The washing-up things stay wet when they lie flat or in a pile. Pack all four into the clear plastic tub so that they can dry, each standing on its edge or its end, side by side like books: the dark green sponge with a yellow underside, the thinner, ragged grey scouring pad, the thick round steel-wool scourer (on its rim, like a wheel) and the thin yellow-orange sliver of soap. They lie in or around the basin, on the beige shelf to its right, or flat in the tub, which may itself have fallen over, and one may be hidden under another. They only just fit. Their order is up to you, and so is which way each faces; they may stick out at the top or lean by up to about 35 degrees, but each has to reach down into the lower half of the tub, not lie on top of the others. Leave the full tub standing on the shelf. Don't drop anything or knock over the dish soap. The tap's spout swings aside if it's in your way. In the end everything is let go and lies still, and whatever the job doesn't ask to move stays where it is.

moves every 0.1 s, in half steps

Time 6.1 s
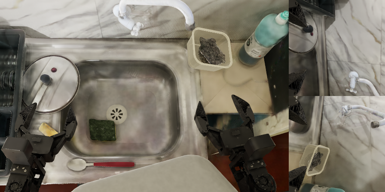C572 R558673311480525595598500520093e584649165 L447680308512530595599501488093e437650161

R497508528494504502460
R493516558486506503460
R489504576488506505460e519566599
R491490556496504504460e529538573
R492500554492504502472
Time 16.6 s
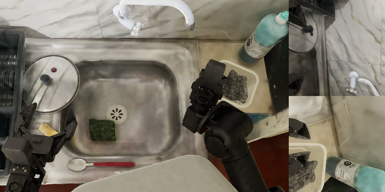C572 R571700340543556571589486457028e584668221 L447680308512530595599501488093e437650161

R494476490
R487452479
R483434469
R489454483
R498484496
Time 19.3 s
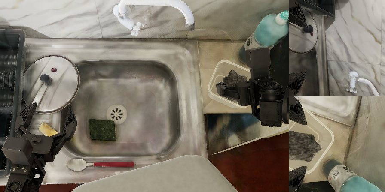C572 R584694331505581559597483515093e620644229 L447680308512530595599501488093e437650161

hold
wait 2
R506506502500502500500
R508510504498506500500
R510512504498508500500
R506512504498506500500e504494506
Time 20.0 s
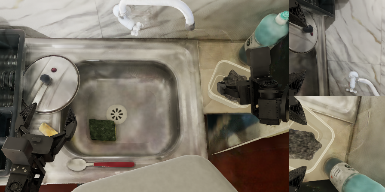C572 R585695332508581558598482512093e619644229 L447680308512530595599501488093e437650161

R508512506498506500500e506490506
R508510502
R504510502
R502512504
R502516502
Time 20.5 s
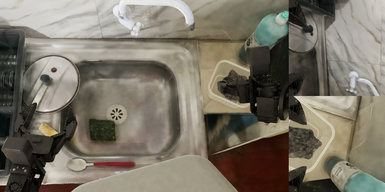C572 R587698333509581557598482509093e620643230 L447680308512530595599501488093e437650161

R500516502
R500516502
R500518502
R500518504
R500516502
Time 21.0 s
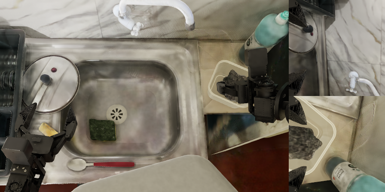C572 R588702334509582557598482509093e619644230 L447680308512530595599501488093e437650161

R500516502
R502514504
R500512502
R498506500
hold
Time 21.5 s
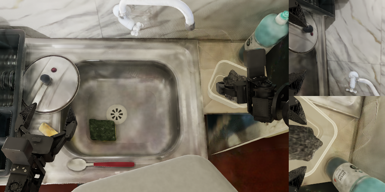C572 R588704334509582557598482509093e619644230 L447680308512530595599501488093e437650161

hold
hold
R498500500500502500460
R498500500500502500460
R498500500500500500460
R502500500500500500460
